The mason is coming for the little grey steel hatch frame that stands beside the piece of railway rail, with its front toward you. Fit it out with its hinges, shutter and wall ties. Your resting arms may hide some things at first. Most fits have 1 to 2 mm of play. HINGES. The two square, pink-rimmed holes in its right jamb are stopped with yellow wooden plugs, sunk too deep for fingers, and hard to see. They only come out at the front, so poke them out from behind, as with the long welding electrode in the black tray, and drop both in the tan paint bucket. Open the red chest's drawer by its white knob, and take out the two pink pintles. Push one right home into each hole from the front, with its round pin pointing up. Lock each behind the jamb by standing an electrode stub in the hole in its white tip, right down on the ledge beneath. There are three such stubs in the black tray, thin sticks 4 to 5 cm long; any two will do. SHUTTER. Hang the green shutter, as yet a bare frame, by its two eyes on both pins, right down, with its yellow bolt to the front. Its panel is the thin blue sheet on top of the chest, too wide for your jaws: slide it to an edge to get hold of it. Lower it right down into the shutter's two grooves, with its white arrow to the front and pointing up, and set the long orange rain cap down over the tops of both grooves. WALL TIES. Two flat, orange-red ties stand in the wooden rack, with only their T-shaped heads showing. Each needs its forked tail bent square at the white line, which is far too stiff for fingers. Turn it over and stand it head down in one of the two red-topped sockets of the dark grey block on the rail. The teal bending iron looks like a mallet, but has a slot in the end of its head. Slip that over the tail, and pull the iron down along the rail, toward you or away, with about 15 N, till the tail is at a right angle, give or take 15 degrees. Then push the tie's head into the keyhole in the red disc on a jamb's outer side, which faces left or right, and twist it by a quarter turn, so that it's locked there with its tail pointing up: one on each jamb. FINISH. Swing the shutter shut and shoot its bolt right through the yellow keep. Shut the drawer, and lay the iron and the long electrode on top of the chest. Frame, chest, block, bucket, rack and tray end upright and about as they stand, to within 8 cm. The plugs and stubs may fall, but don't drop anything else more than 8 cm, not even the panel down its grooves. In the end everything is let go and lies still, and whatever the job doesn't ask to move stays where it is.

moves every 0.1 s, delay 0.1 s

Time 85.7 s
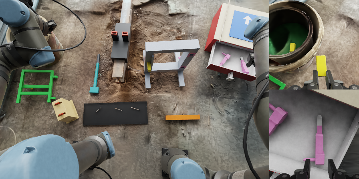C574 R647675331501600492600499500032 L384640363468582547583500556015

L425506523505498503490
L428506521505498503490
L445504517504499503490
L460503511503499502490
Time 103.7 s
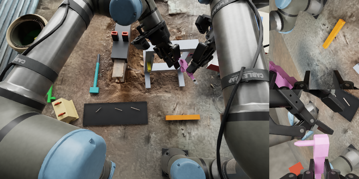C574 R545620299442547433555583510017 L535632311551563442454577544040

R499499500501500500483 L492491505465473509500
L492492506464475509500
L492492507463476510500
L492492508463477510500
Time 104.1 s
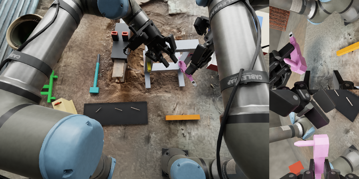C574 R544620298442546433554584511017 L532628313566543438439579490040

L492492508464479510500
L492493508465481509500
L494495506473486507500
L496497505481490505500
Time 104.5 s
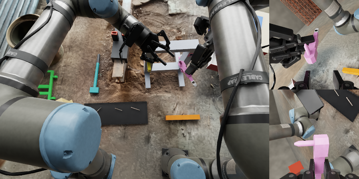C574 R544620298442546433554584511017 L530625315577524441440556443040

L498499503491495502500
L499500502496498501500
hold
hold
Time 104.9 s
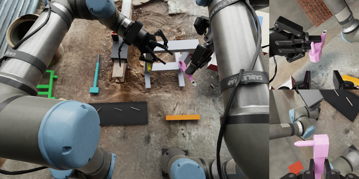C574 R544620298442546433554584511017 L529625316580519444442546433040

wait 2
L504496499502505502500
L509493496505511504500
L516487492508519508500
L520486489509523510500
L520490487508519508500
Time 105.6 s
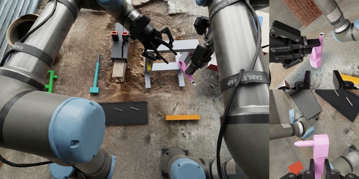C574 R544620298442546433554584511017 L532622314569528434430546446040

L517497485505513505500
L513503485502505502500
L512505486
L507505491
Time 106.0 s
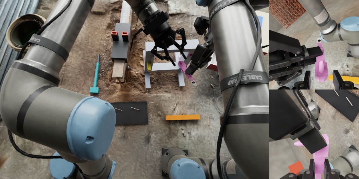C574 R544620298442546433554584511017 L539620309556536426420544460040

L503501496
L500499500500500500460
L499498500500500500460
L500499500500500500461
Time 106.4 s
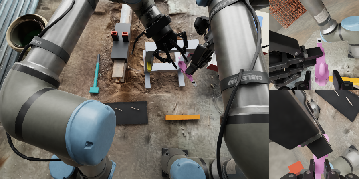C574 R544620298442546433554584511017 L540621308556536426419544460030

L500499500500500500477
L500499500500500500477
L500499500500500500477
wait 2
R501501500500500500518 L500500500
R501500501500500500518 L500500501
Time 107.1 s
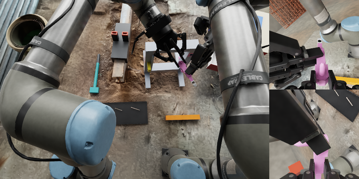C574 R544620298442546433554584512017 L540621308556536426419544460022

R508495508500500500518
R514489516500500500510
R525493522503505498469
R532499522506511496469
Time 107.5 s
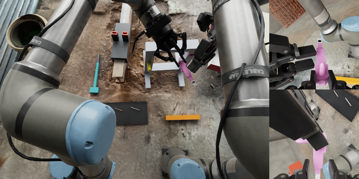C574 R547618301442547433554583512034 L540621308556536426420544460022

R545520515510517492471 L500503500505503497490
R552534509512519489486 L500505499510506495490
R559549501511520486500 L502510497520512491490
R560551500510521485500 L504513494527516488490
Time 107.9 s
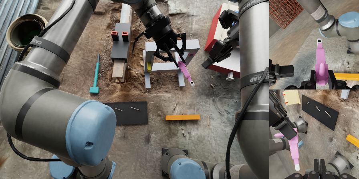C574 R564626307436560452564576510004 L540623308555540426420550468022

R561553498509522486500 L507516494533521486490
R561552497510522486496 L507516494534523485490
R562552497509523487514 L508516494534525486490
R563551497509524486500 L508516494534526486490
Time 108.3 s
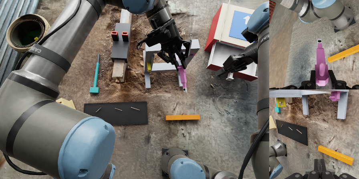C574 R586645306439576478578562498002 L542629307545560434428568512022

R563550497509525488500 L509516495534527488490
R563549496509525488490 L509516496533528489490
R555544497508521491486 L509516496532529491490
R546539498506518492487 L509515496532530492490
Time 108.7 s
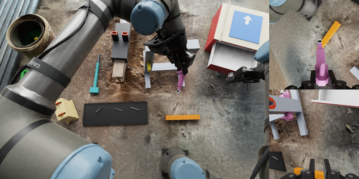C574 R609663305449586505584551480011 L545635306535579450451561562022

R530542504504511496500 L509514496532531494490
R519548508502507497500 L510514497532531496490
R511545515 L511514498531532498490
R509537519 L511514498530532499490
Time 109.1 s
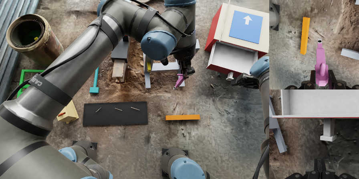C574 R620679307456588517583547471004 L549641305526593473486531594022

R511521529 L511513498530533501490
R513509537 L511513497530533502490
R515500542 L512511497530533505490
R515500542 L512511498530532506490
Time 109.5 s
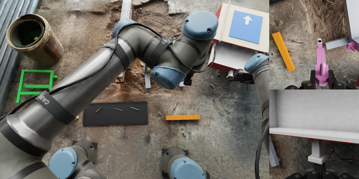C574 R624686318456589517583547470004 L553646304518598501527494596022

R515500543 L512510498530531509490
R515500543 L512511498530531510490
R515500543 L513509497530530514490
R515500542 L513510497530529515490
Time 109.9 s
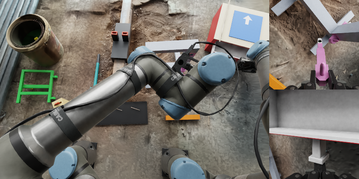C574 R629686333456589516583547470004 L557650304514594532563467570022

R513500537 L513508497530527519490
R511501531 L513508497529526521490
R506501518 L513505499529522526490
R503501508 L511503501528519528490
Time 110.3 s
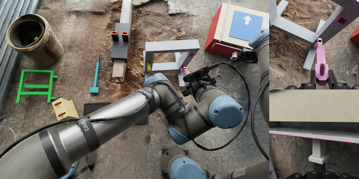C574 R634686345456588517583547470004 L562654303508578561589467530022

L509500506525514528490
L507498510522511527490
L504498516514506519490
L502498518508504511490
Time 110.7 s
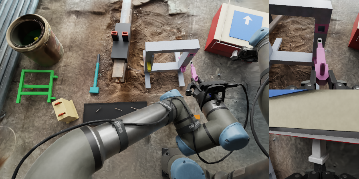C574 R634686346456588516583547470004 L564654306497557582600495507022

L501498513502501503490
L501499506
hold
hold
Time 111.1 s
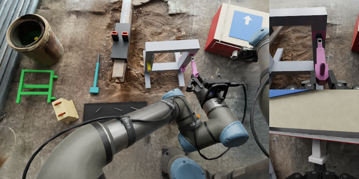C574 R634686347456588517583547470004 L565654310495554584600501505022

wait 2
R500500501
hold
R501500502
R501500502
R501500503
R500500502
R500500502
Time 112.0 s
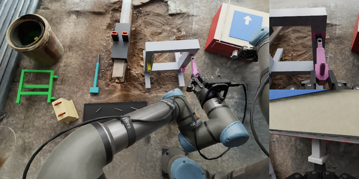C574 R634686347456588517583547470004 L565654310495554584600501505022

R500500502
R500501503
R500501503
R500501503
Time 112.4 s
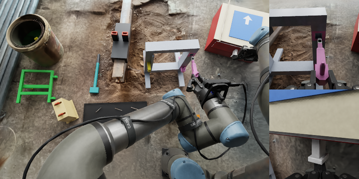C574 R635686348456588517583547470004 L565654310495554584600501505022

R501500503
R500500500
hold
R500500499
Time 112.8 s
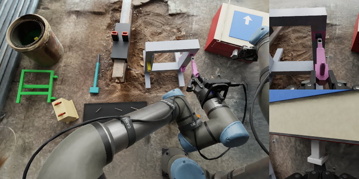C574 R635687348456588516583547470004 L565654310495554584600501505022

hold
hold
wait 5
L499500503501500499490
L498500507
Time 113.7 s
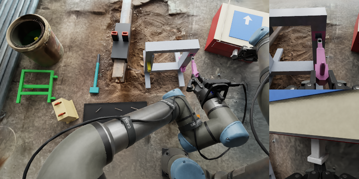C574 R635687348456588517583547470004 L565654310495554584600501505022

L497500510
L498500512
L499500511
L499500512
